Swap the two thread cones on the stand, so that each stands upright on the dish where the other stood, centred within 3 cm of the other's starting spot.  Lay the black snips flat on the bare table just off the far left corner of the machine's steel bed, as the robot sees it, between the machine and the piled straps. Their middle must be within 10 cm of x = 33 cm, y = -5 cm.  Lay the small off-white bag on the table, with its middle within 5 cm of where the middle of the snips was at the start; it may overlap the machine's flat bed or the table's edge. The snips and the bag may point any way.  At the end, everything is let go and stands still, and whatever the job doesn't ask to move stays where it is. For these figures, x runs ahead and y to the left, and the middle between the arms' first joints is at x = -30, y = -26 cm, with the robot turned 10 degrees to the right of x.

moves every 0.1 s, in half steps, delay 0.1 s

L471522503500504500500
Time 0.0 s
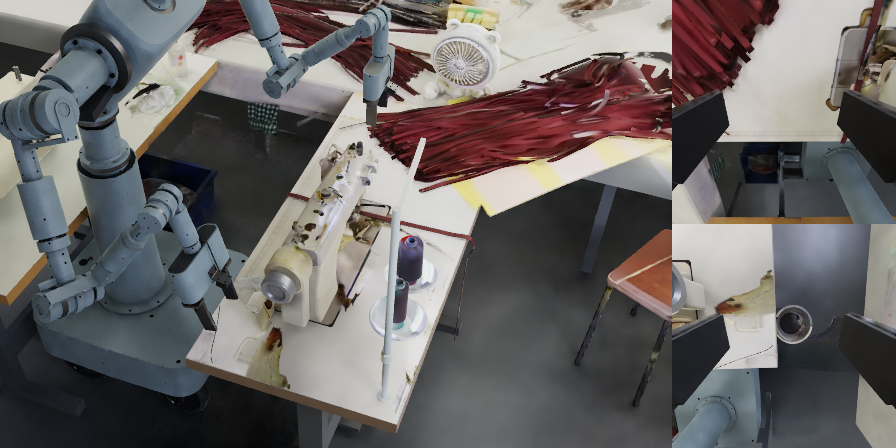C544 R436846543524596489460499408088e363838554 L530854730500600501462501407087e470833760

R496502500 L442544511500508500500
R496502500 L415564515501512502500
L403574516501514502500
L398578515501516502500
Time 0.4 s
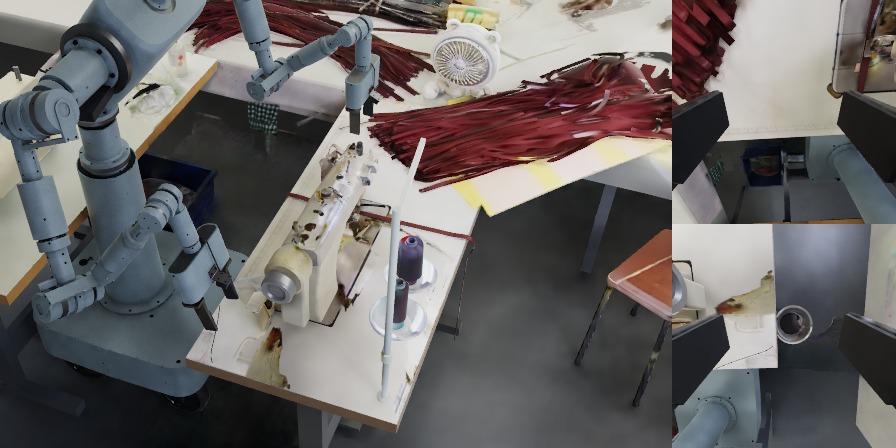C544 R436846543525596489460499408088e363838554 L516864731500600500455500410087e457839764

L398578515501516502500
L394574504501516502500e347530474
L395570491501516502500e292512349
L394564457498516505500e326494385
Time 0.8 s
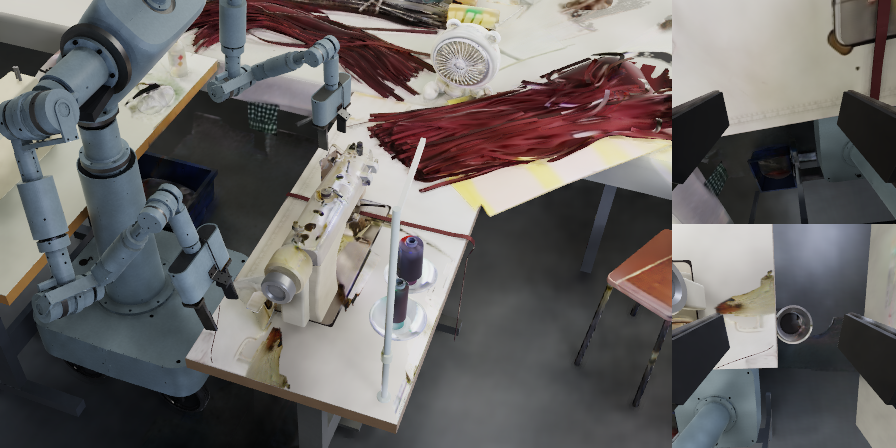C544 R436846543524596489460499408088e363838554 L496879732502600501443502418087e430846766

L395556437500520504500
L413542425501524502500
L422532413501524502500e476502531
L430526403501524502500e505508535
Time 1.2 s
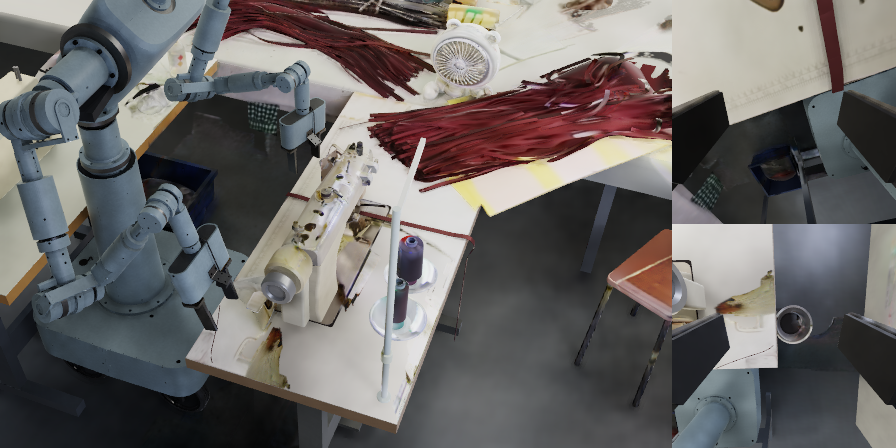C544 R436846543524596489460499408088e363838554 L476889717501600499431500428087e405845754

L436524407503526501500
L446518399500526500500
L452512392499526498500e537504485
L471500387489534494500e561510506
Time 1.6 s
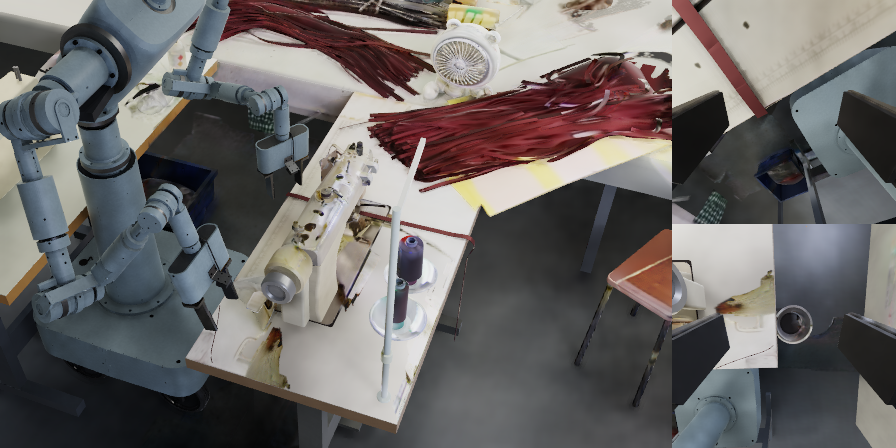C544 R436846543524596489460499408088e363838554 L462894694500600498418499442087e406845754

L492490385477544490500
L499484386474542489500
L503480384476542488500e562502494
L505482401478536489500e564500493
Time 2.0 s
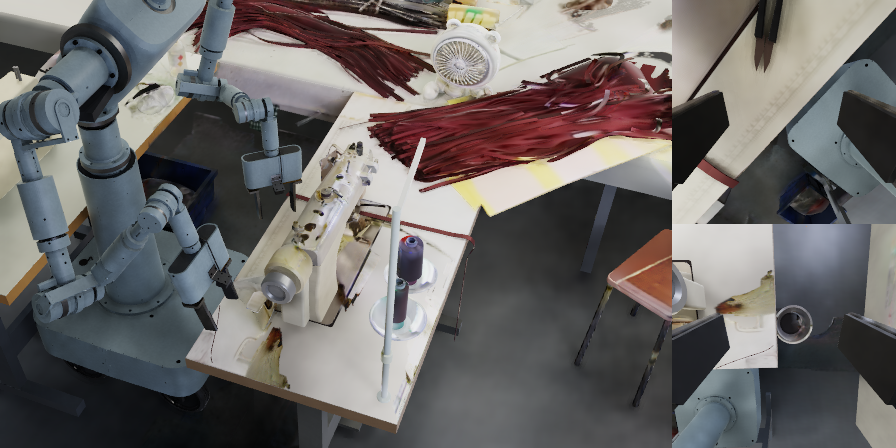C544 R436846543524596489460499408088e363838554 L459891667503598480404497471087e416846753

L508486419483530490500
L508494460491516495500
L507500495
L506504504
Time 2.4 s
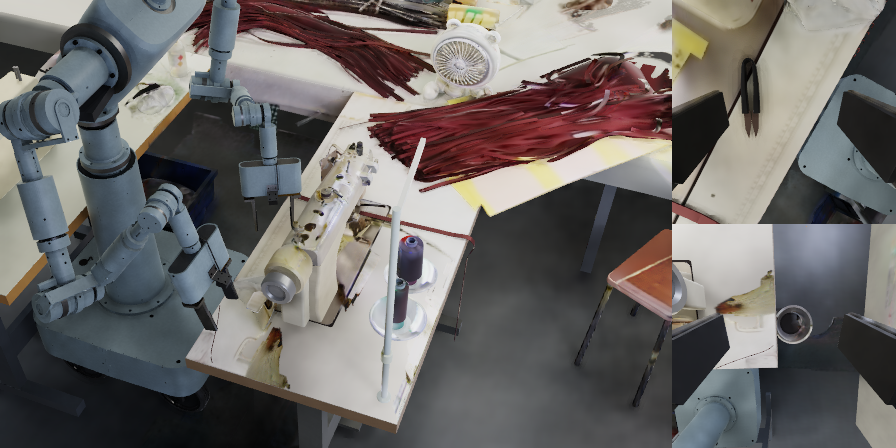C544 R436846543524596489460499408088e363838554 L459888652503595468401500489087e425846752

L504504505
L504502505
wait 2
L509526496
L518552491
L520556490
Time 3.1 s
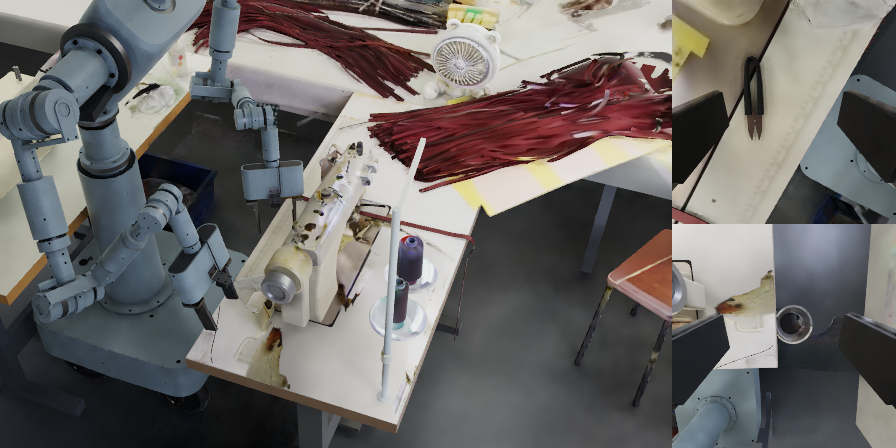C544 R436846543524596489460499408088e363838554 L461892652504595468401500489087e425846753

L519550488
L513542490
L510534492e524498501
L506526493e523498504
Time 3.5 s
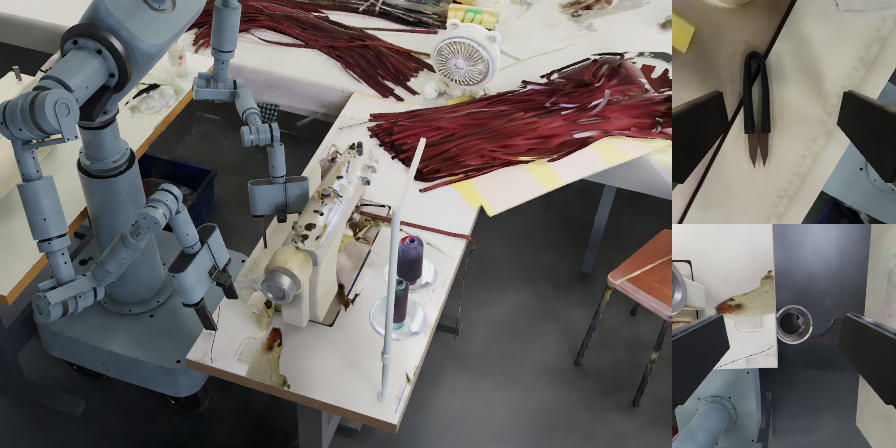C544 R436846543524596489460499408088e363838554 L464902649504595469401500489087e428846752

L506520498
L491512506518498501500
L481506512535498505500
L479502506539500506500
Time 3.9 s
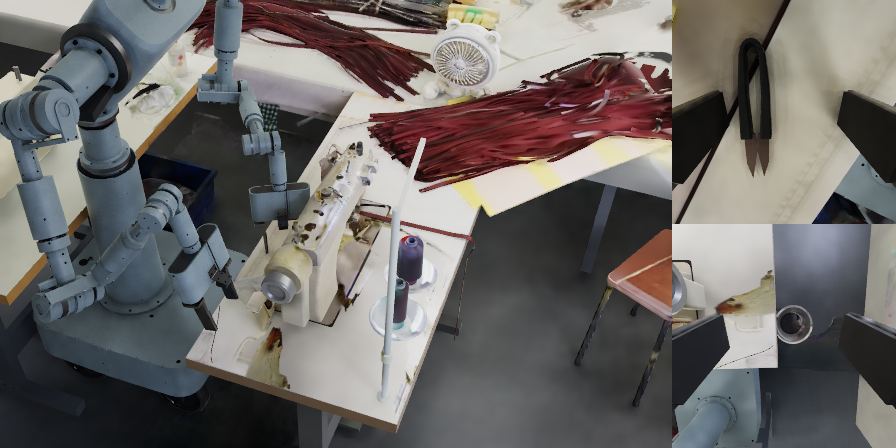C544 R436846543524596489460499408088e363838554 L464906650503598478401500488087e431845748

L477504507541500505500e534470415
L488500498520500502500e527482455
L502498495
hold
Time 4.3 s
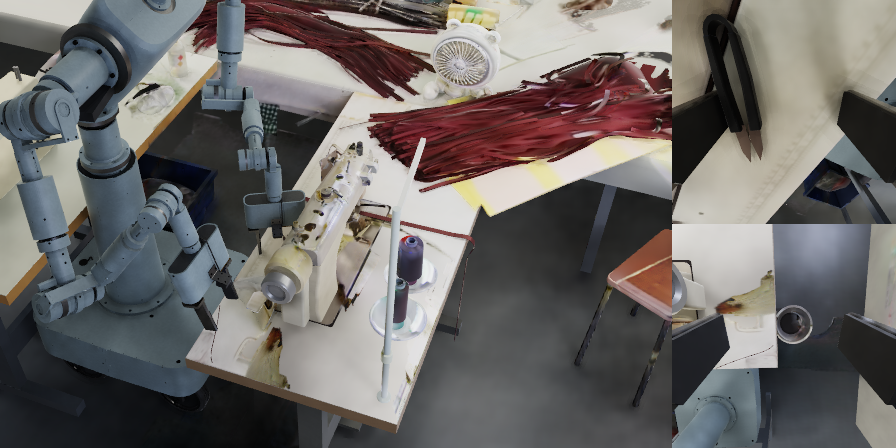C544 R436846543524596489460499408088e363838554 L460907651500600500401500488087e436841735

hold
L500500500500500500495
L500500500500500500495
L500500500500500500489
L500500500500500500489
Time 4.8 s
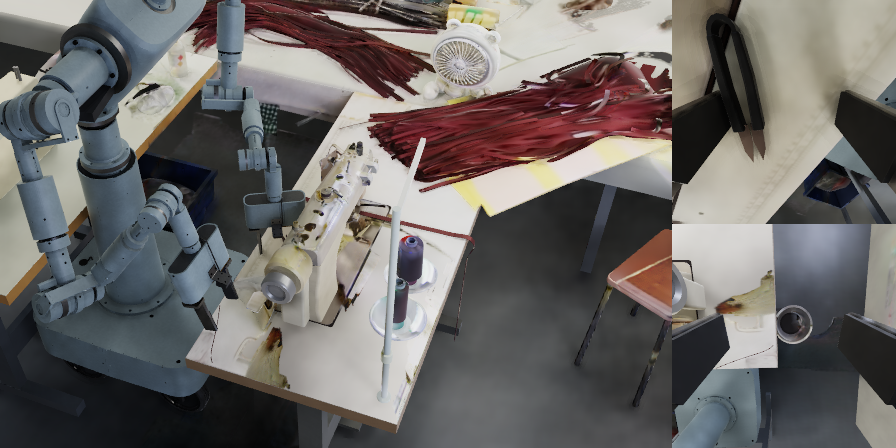C544 R436846543524596489460499408088e363838554 L460907651500600500401500488080e436841735

L500500500500500500489
L500500500500500500489
L500500500500500500489
L498500501500500500489
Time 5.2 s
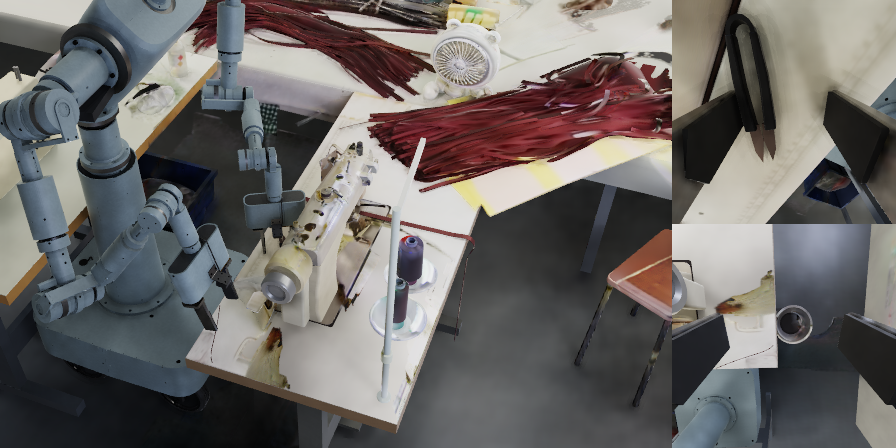C544 R436846543524596489460499408088e363838554 L460907651500600500401500488062e436841735

L500498500500500500489
L500498500500500500489
L500500500500500500489
L500500500500500500489
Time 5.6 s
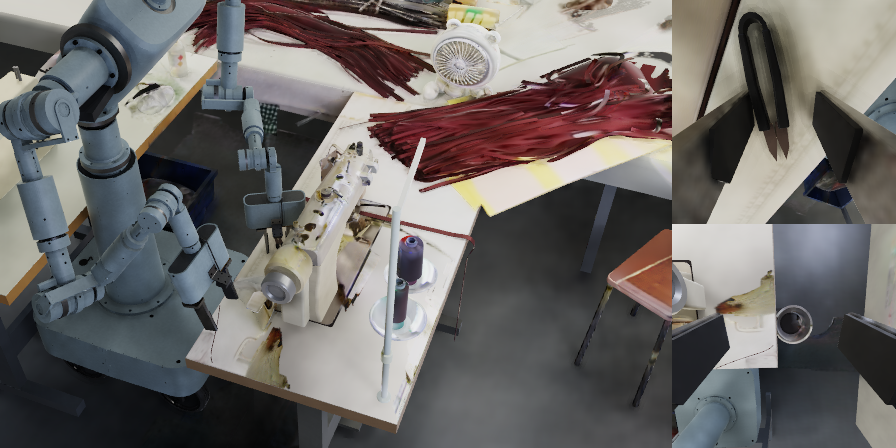C544 R436846543524596489460499408088e363838554 L460907651500600500401500488044e436841735

L500500500500500500489
L500500500500500500489
L500500500500500500489
L500500500500500500489
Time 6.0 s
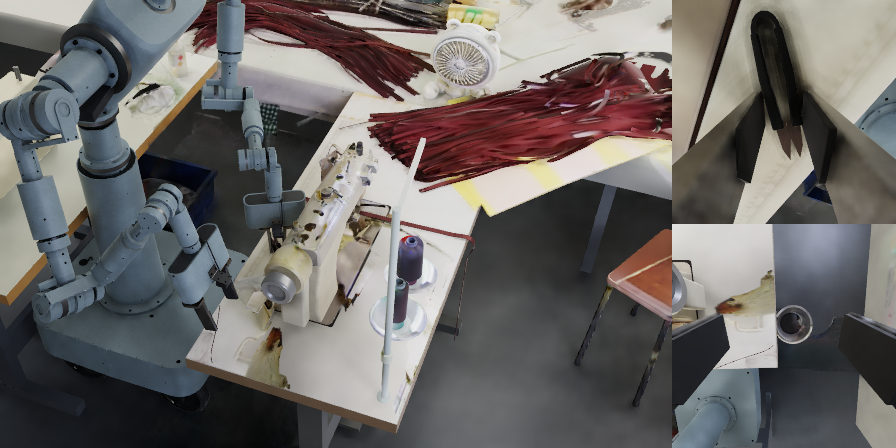C544 R436846543524596489460499408088e363838554 L460907651500600500401500488026e436841735

L500500500500500500489
L500500500500500500489
L500500500500500500490
L500500500500500500495
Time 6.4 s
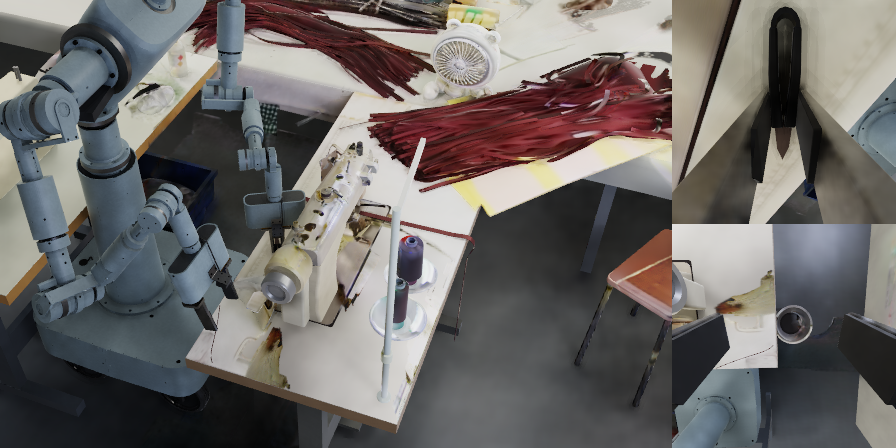C544 R436846543524596489460499408088e363838554 L460907651500600500401500488018e436841735

L500500500500500500495
L492478516500500500495
L483458533500500500505
L476464568
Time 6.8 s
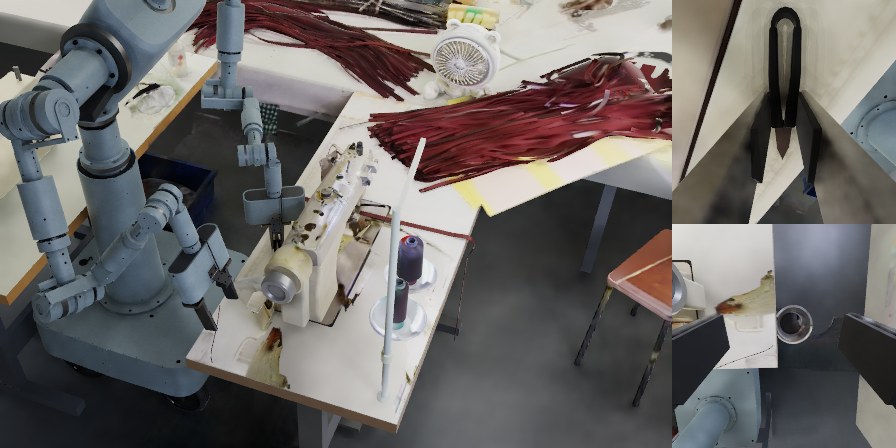C544 R436846543524596489460499408088e363838554 L459904654500600500401500488018e435842738

L470474603
L492484620
L517488621
L536494619
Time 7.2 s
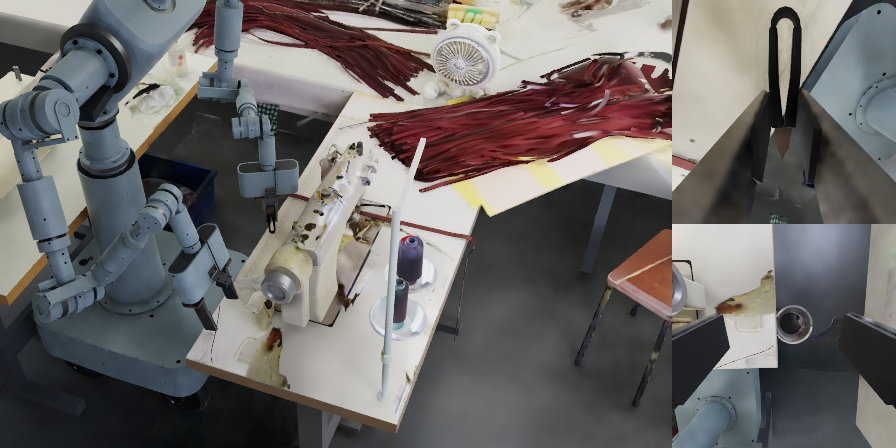C544 R436846543524596489460499408088e363838554 L456898675500600499401500489018e431846755

L547496615
L551496615e497498590
L552496617e496494590
L551498615
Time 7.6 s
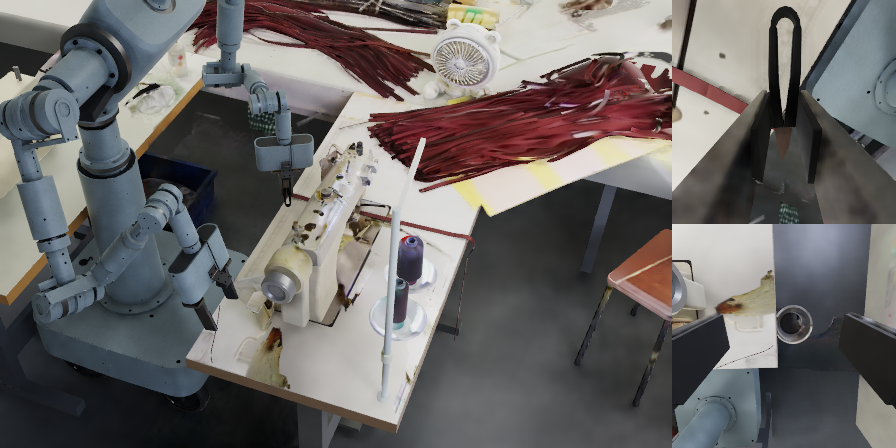C544 R436846543524596489460499408088e363838554 L466897700500600499401500489018e432846775

L554496616
L567496607
L581496594
L604496553502502499500
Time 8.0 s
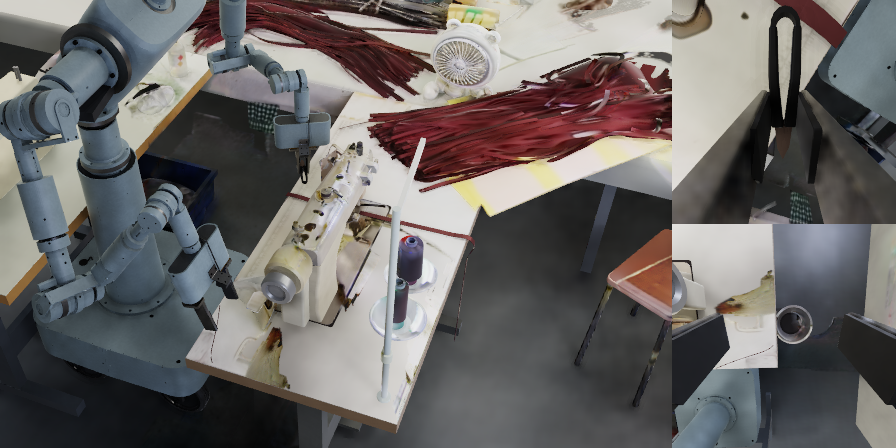C544 R436846543524596489460499408088e363838554 L479896724499600500401499489019e436843793

L620496518502504499500
L626496486499504498500
L623498463
L619496454499504498500
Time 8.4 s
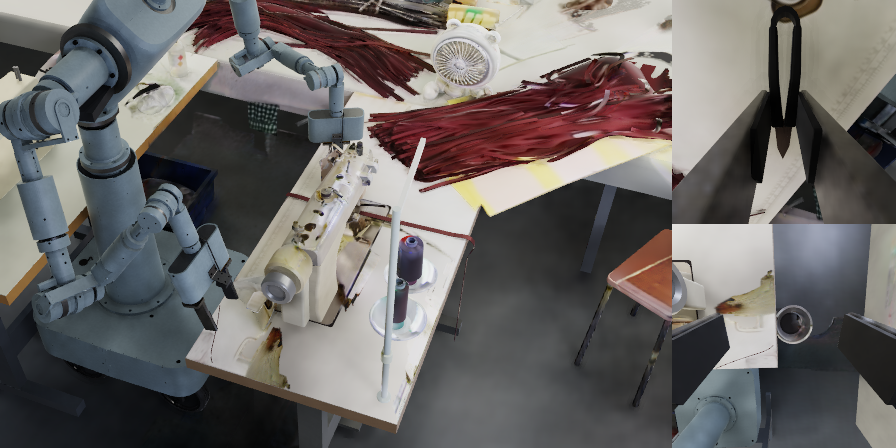C544 R436846543524596489460499408088e363838554 L504896726499600500400499492019e452838792

L619496452
L614500451500502500500
L611502449500504500500
L595508453
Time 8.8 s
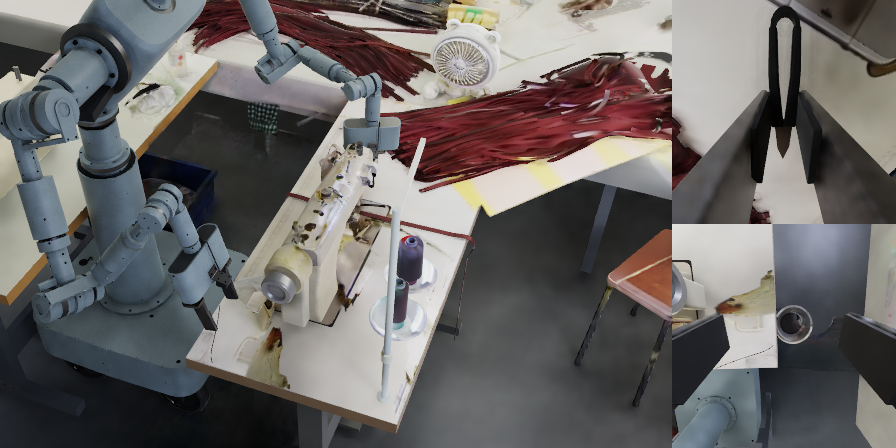C544 R436846543524596489460499408088e363838554 L528897716499600500400499495019e470833779

L583510454
L573512455
L566514456e534472430
L537506474e514486455
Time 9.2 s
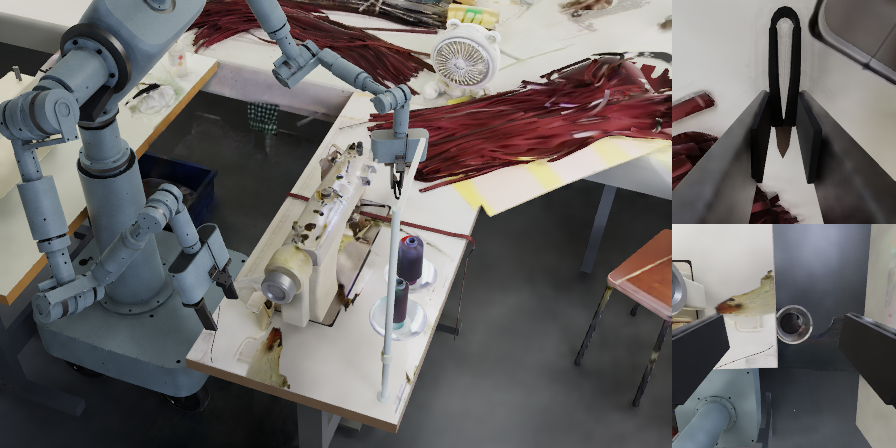C544 R436846543524596489460499408088e363838554 L546900706500600500400500495019e482826767

L507498491
hold
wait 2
L500518500
L500534500
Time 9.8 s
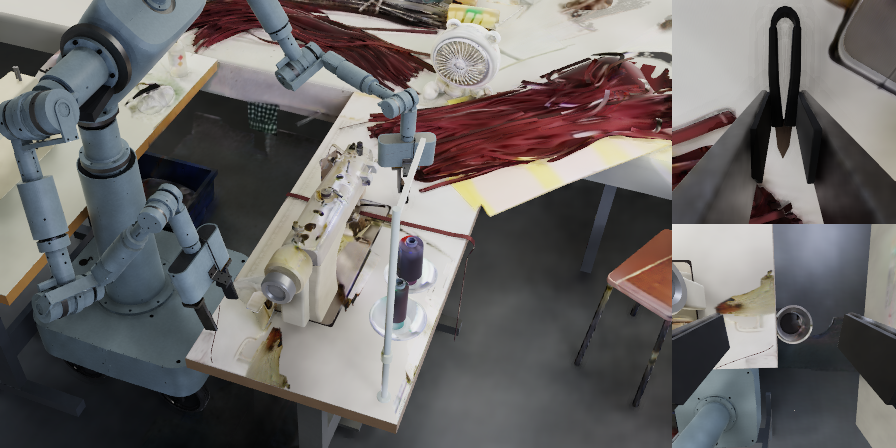C544 R436846543524596489460499408088e363838554 L549901703500600500400500495019e484825761

L498528501
L498518501
L500510500e490506491
Le492506490
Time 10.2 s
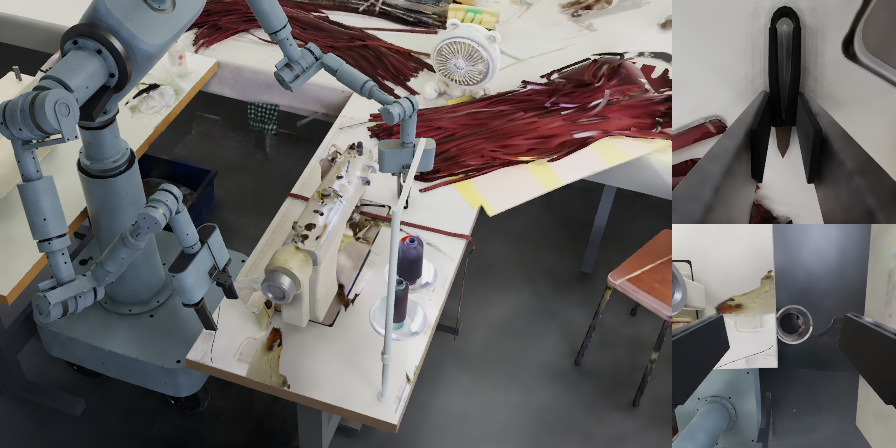C544 R436846543524596489460499408088e363838554 L549906703500600500400500495019e483825761

hold
hold
hold
R532492515497496493500 L498500501500502500517
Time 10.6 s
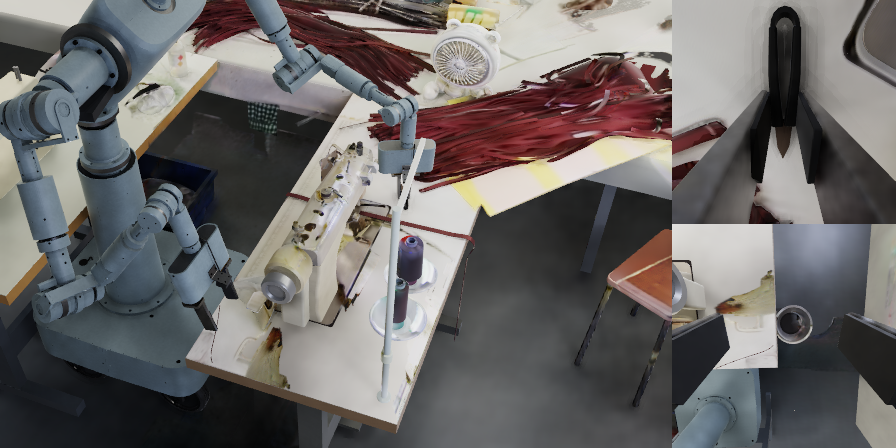C544 R436846543524596489460499408088e363838555 L549906703500600500400500495019e482826760

R561482529496494484500 L498500501500502500517
R584474542494492479500 L499462503500500500505
R599470548493490477500 L499426503
R604474553494488474500 L493406525
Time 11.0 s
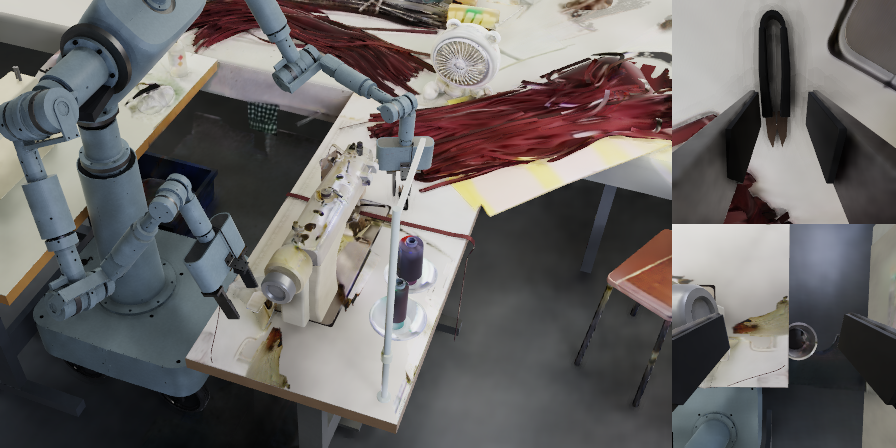C544 R451842550537592486465500406088e368839559 L548901704499600500400499496035e482826761

R604476553494488474500 L482394546e486512529
R602482556494490474500e522512560 L482410551e485512526
R604486555492490471500e509516570 L481430544
R601494558494490470500 L490464523
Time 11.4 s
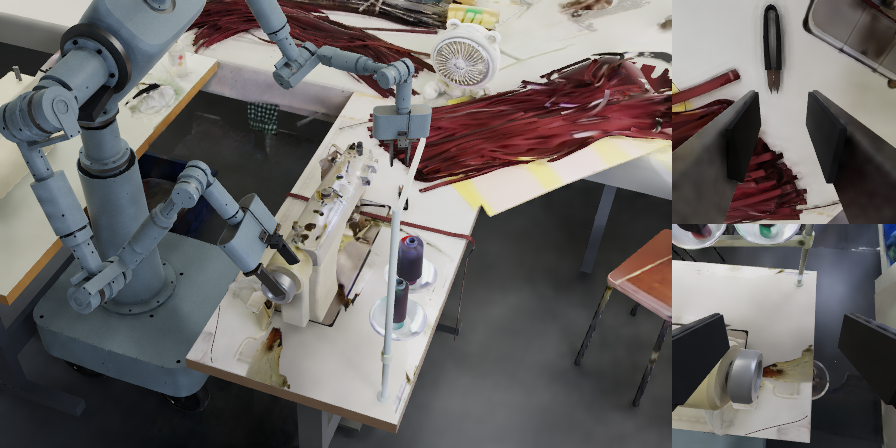C544 R475836561557581485473501404088e375840568 L545880713500600500400500496035e481827765

R599498559494492470500 L500492504
R599502559494492468500
R599504557494492468500e485512564
R599506557492492471500e493508568
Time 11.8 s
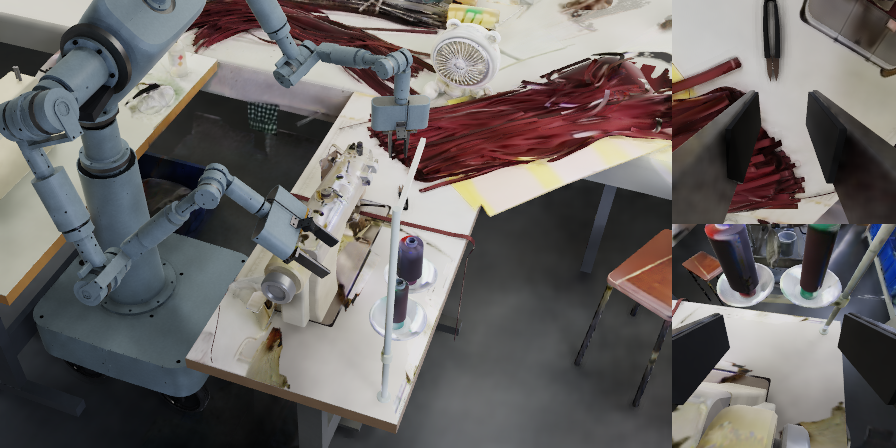C544 R498835573577562485479502402088e373843578 L545877715500600500400500496035e481827767

R600508561495492472500 Le492506490
R586506552495492476500 Le491506489
R571506542495494478500
R537502522497498488500e501500530
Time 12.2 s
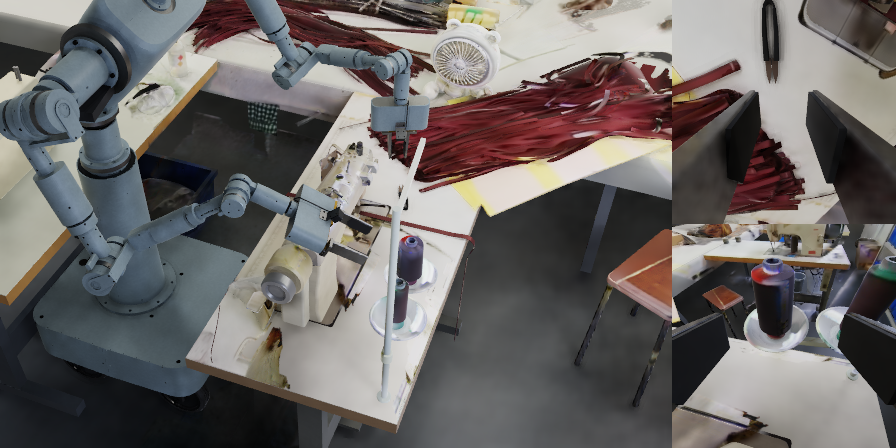C544 R518836584589544487485501401088e372844587 L544877715500600500400500496035e480827766

R504506505e501500523
hold
hold
hold
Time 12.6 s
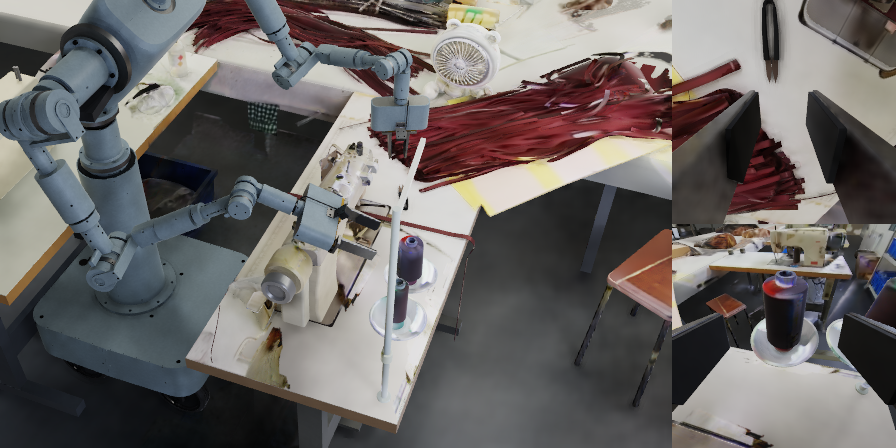C544 R521835586590541487486501401088e373844590 L544877715500600500400500496035e480827766

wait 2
R526514494
R549530489
R558532487
R560528489e544486517
R558522489e545484525
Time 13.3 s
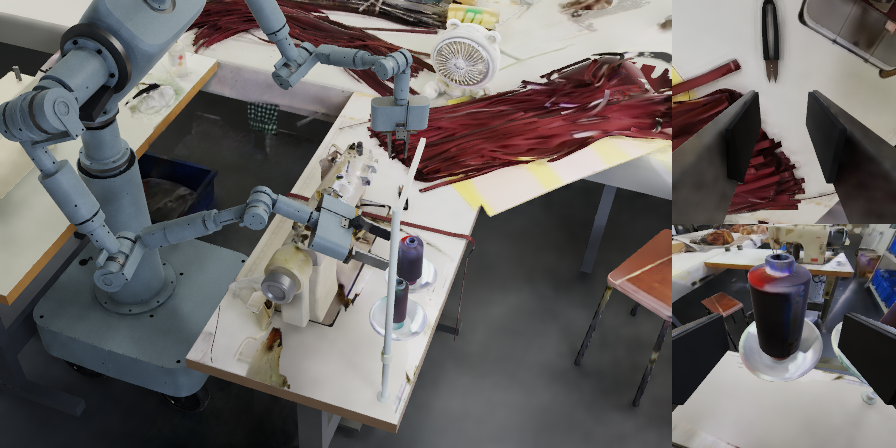C544 R530842583590542487485500401088e379842589 L544877715500600500400500496035e480828766

R558520494
R545514495
R533508495
R516502498e516492517
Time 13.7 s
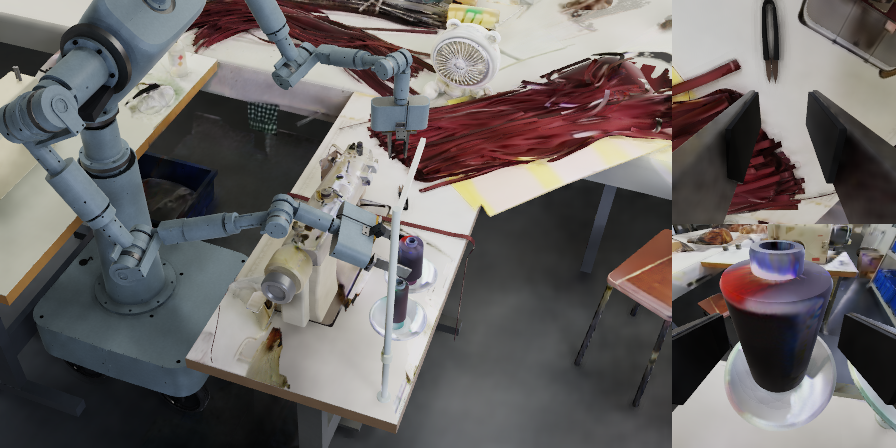C544 R541846581590542487485501401088e387839592 L544877715500600500400500496035e480828766

R504498500e503498518
hold
hold
hold
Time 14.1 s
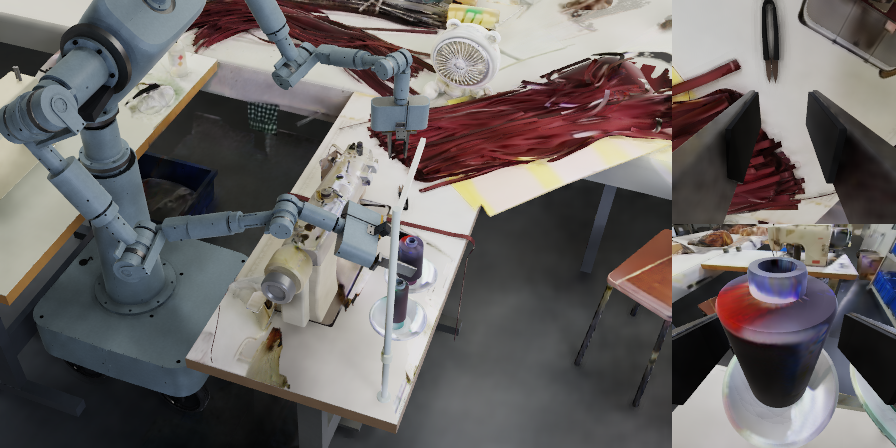C544 R543845581590541487485501401088e389838594 L544877715500600500400500496035e480828766

R500500500500500500495
R500500500500500500495
R500502500500500500489
R500500500500500500489
R500500500500500500489
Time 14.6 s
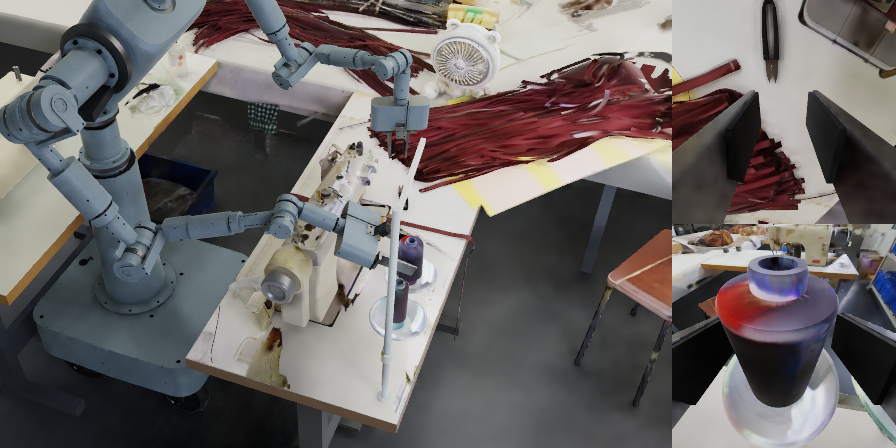C544 R543845581590541487485501401076e389838594 L544877715500600500400500496035e480828766

R500500500500500500489
R500500500500500500489
R500500500500500500489
R500500500500500500489
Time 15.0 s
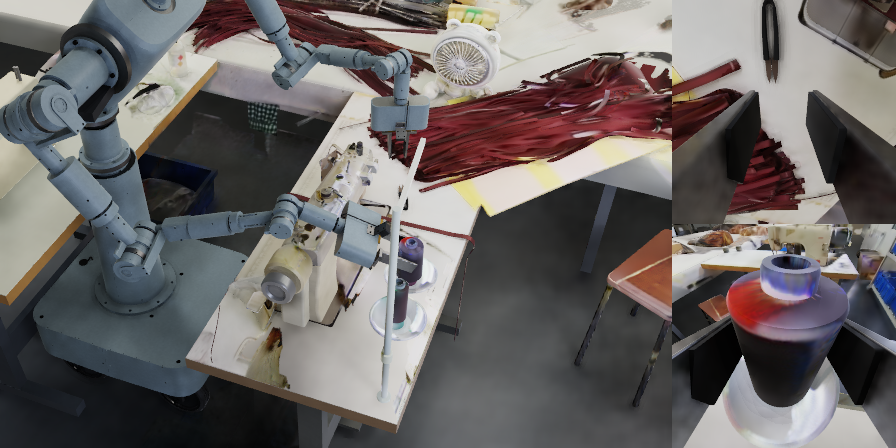C544 R543845581590541487485501401060e389838594 L544877715500600500400500496035e480828766

R500500500500500500489
R500502500500500500495
R500500500500500500495
R497466497500498500495
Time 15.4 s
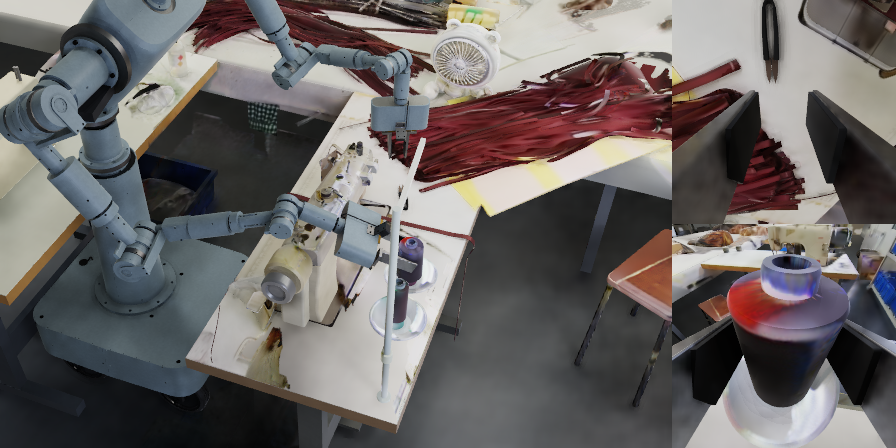C544 R543845581590541487485501401059e389838593 L544877715500600500400500496035e480828766

R494432496500498500505
R461440479500498500500
R428452462501496497500e456518492
R405480446e428526486
